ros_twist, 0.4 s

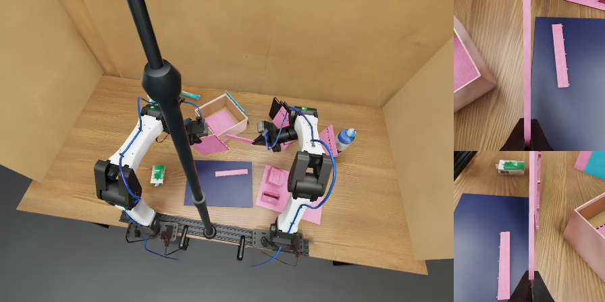R 338 -135 205, -5 84 -54, 100 8 4, 3. L 325 89 210, 11 -58 -81, -99 -11 -5, 5. Camera -126 -47 1003, 46 2 -89, 8 -100 1

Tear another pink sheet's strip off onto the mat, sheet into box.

right_twist: {linear: {x: -0.016, y: 0.051, z: -0.061}, angular: {x: -0.15, y: -0.09, z: 0.01}}
right_gripper: {position: 0.000}
left_twist: {linear: {x: 0.084, y: -0.037, z: 0.091}, angular: {x: 0.46, y: -0.26, z: 0.43}}
left_gripper: {position: 0.000}
